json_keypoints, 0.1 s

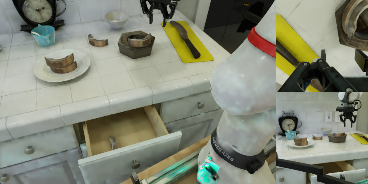R 518 -110 340, 10 -15 -98, 82 57 0, 55. Camera -130 374 714, 62 -38 -69, -51 -86 1
{"arm": {"points": [506.8, -91.9, 458.2, 487.7, -130.9, 340.2, 549.3, -88.6, 339.9]}}

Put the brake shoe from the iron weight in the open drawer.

{"arm": {"points": [505.7, -35.8, 445.0, 475.4, -61.9, 325.8, 546.6, -37.8, 326.1]}}
